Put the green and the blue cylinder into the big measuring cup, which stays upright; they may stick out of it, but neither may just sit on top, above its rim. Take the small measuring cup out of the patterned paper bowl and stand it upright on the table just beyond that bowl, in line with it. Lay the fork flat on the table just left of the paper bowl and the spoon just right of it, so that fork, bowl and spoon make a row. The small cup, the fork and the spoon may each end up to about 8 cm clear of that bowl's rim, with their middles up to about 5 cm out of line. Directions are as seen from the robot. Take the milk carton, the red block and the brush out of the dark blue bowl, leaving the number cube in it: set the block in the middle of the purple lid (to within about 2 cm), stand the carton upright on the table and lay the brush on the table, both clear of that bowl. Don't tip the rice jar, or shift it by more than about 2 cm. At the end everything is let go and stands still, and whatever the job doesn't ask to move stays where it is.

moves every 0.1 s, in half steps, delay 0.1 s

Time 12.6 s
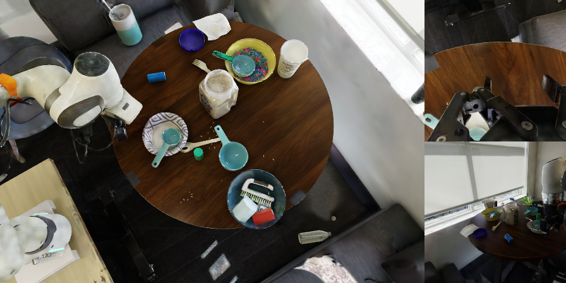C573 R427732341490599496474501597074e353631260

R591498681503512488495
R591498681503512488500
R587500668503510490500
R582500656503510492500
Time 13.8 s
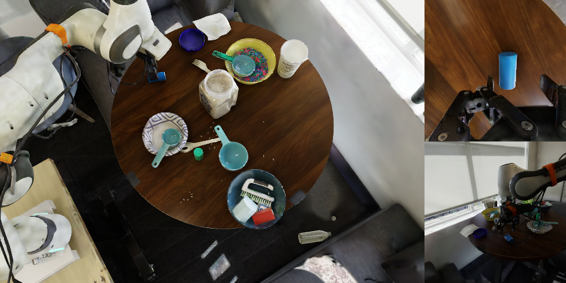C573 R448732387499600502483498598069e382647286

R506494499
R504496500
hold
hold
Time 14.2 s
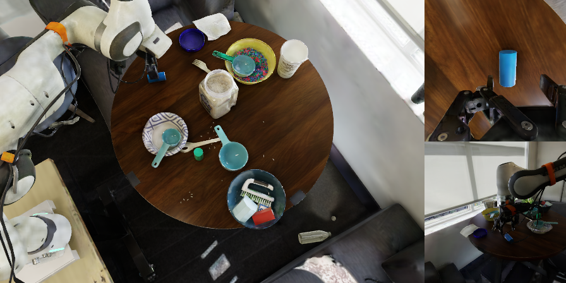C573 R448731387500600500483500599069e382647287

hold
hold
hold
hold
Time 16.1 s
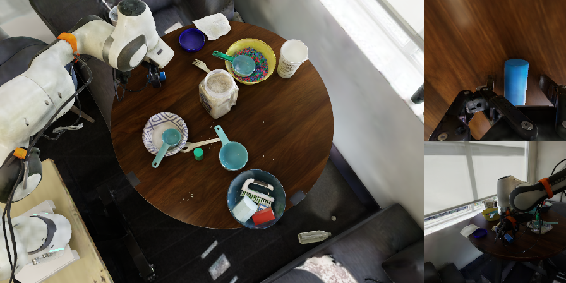C573 R448745385499600498482501598069e384649289

R502506498
R502506496
R500504496
R499502494
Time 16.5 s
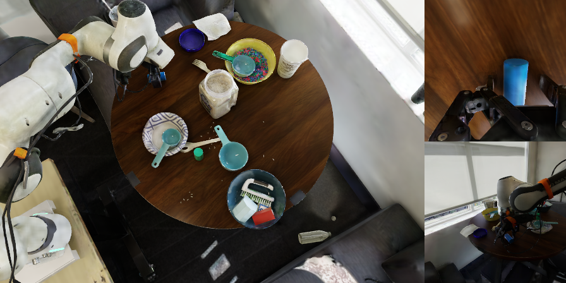C573 R449746386500600500482500598069e384649289

R499498494
R497498494
R499498494
R499498494
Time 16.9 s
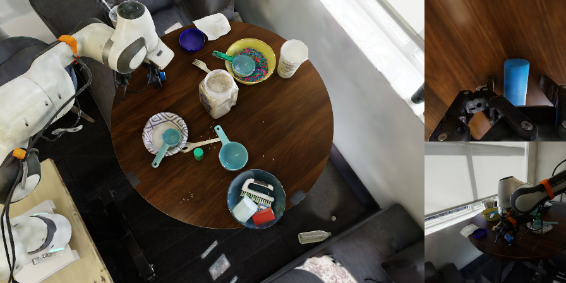C573 R449746386500600500482500598069e384649288

hold
hold
hold
hold
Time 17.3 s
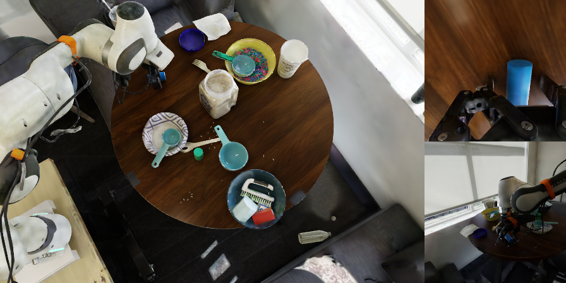C573 R449745385500600500482500598069e383648288

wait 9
R498492504500500502489
R497486506500500502489
R498486504500500502460
R496490504500500502460
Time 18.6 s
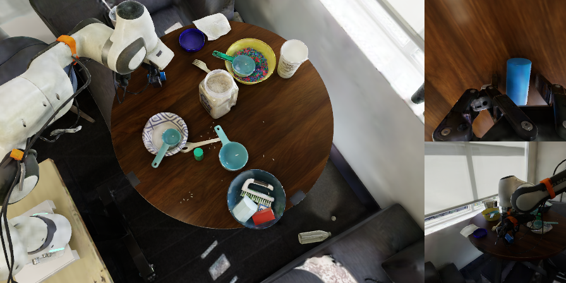C573 R449744385501600500482500598056e383648288

R496494502498500502460
R494498501498500502460
R494498501498500504466
R494498501498500504471
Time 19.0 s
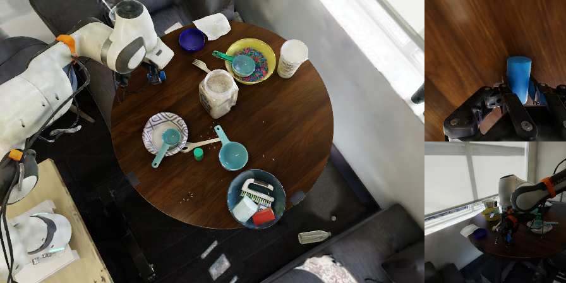C573 R449744385501600500482500598029e383648287

R496498502498500502471
R498500504500500502471
R498502504
R500502504
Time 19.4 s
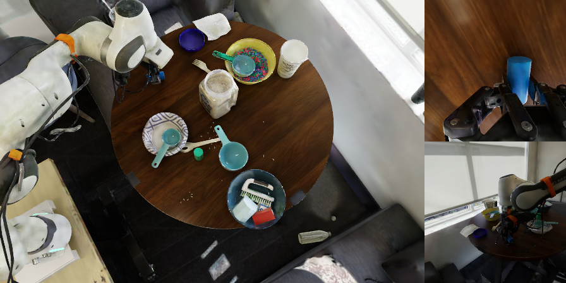C573 R448743385501600500482500598029e383648287

R500502504
R500502504
R500486504
R500470504
R504434498
R509404493
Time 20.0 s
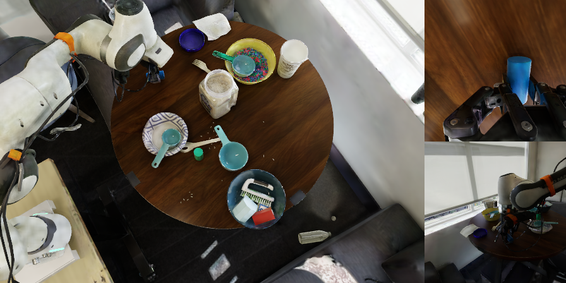C573 R448740385500600499482501598029e383648287

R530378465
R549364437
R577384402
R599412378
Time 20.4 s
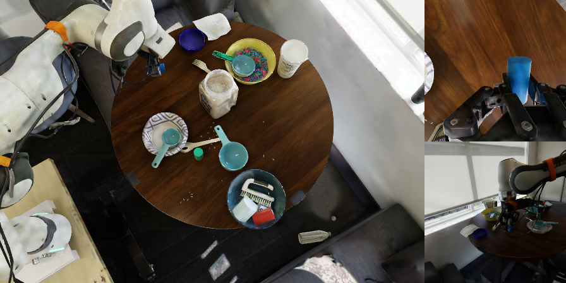C573 R454722380500600500481500598028e382646284

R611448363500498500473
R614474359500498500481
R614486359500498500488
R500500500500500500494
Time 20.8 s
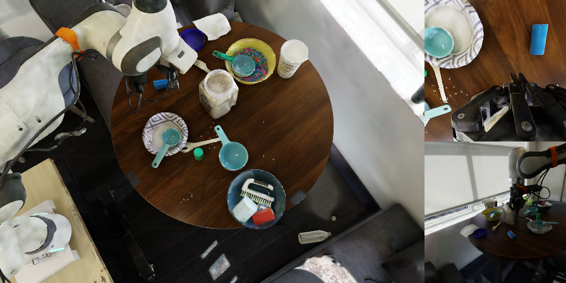C573 R472715359500600500481500598001e383644278

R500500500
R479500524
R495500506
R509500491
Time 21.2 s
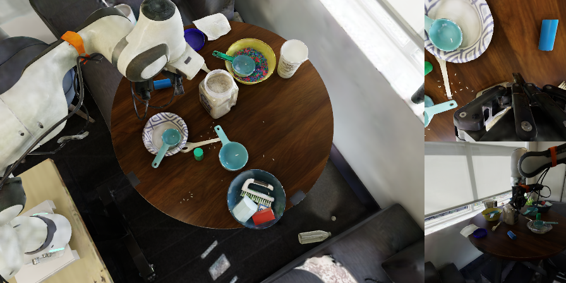C573 R471715361499600500478500598001e384644278

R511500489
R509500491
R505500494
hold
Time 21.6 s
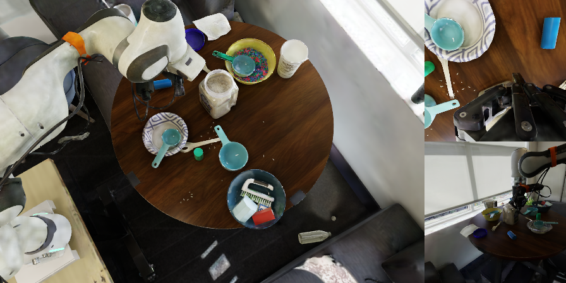C573 R472715359500600500480500598001e384644277

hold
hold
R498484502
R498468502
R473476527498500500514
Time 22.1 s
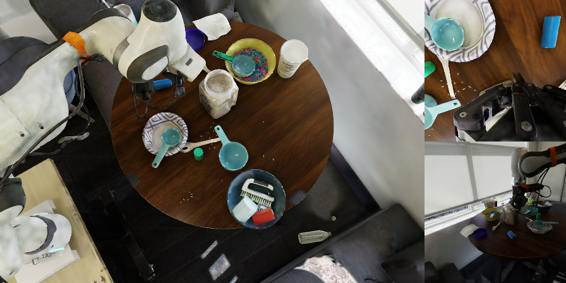C573 R472714359500600500481500598001e383644278

R450488551498500500509
R421530580498500500540
R405566597498500498540
R414602587498500498540
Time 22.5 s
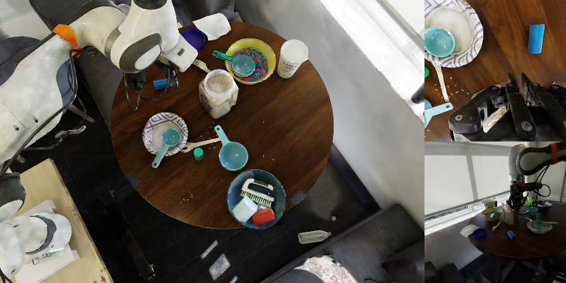C573 R463714369499600500482500598023e382644280

R432624573498500496540
R461626542498500496534
R482618520500500496524
R498594504500500496514
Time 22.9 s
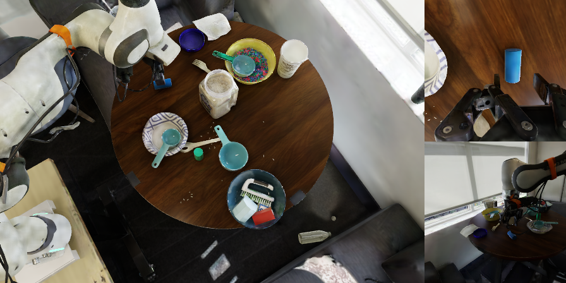C573 R454732378499600499482501598062e382646284

R502572496
R505552494
R507538495
R507530495
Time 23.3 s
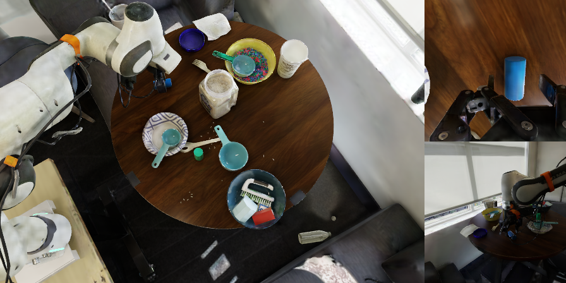C573 R454741378498600499483501598067e383647285

R507528495
R506522497
R504516496
R504512496
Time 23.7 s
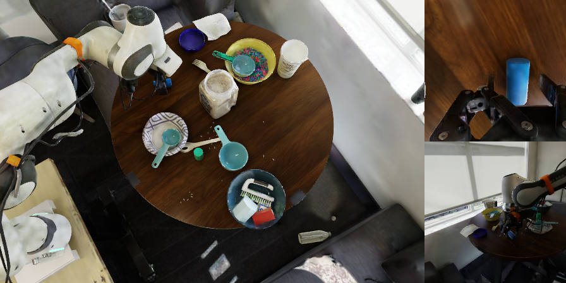C573 R454743378499600499483501598067e384647286

R504508496
R504508496
R504508496
R502508496
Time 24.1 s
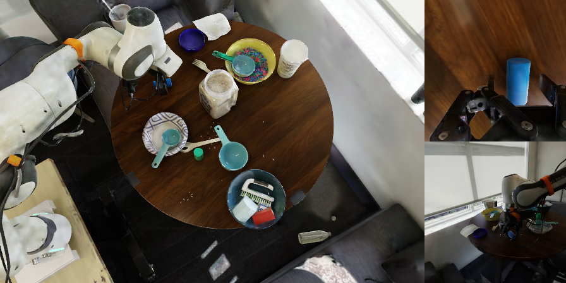C573 R455744378500600499482501598067e384647286

R500504496
hold
R498496498
R498494498
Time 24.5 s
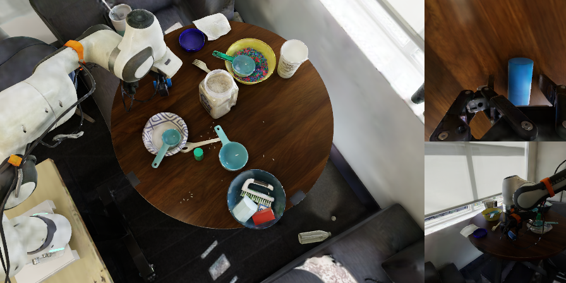C573 R455745378500600499482501598067e384647286

R498494498
R498496498
R498498498
hold
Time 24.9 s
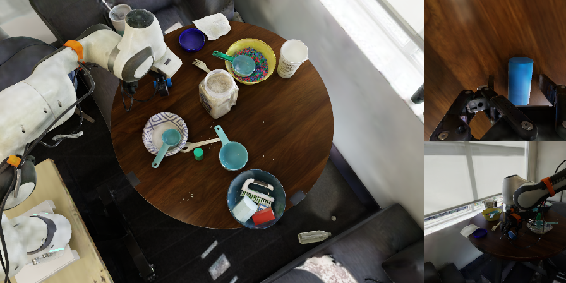C573 R455745378501600499482501598067e384647285

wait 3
R496500504
R493500505
R491500505
R491500507
R493500505500500500460
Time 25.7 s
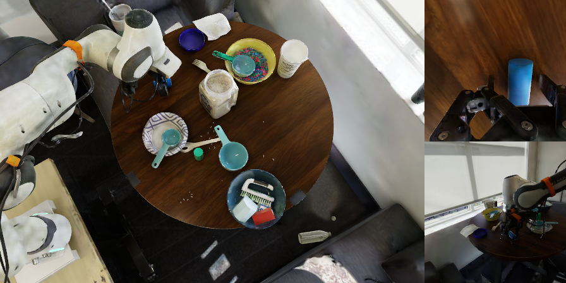C573 R454745378501600499482501598067e383647285

R495498506500500500460
R496498504500500500460
R496500502500500500460
R496502502500500500460
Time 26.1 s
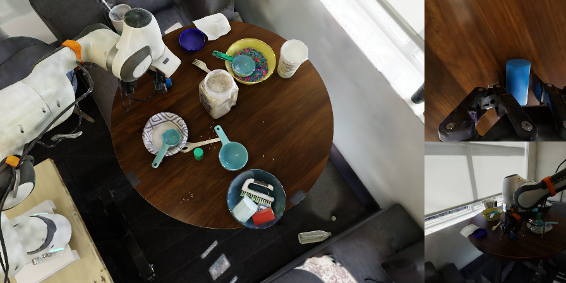C573 R454744378501600500482500598032e383647285

R496504502498500502469
R498506502498500502471
R498506502498500502471
R498506502498500502471
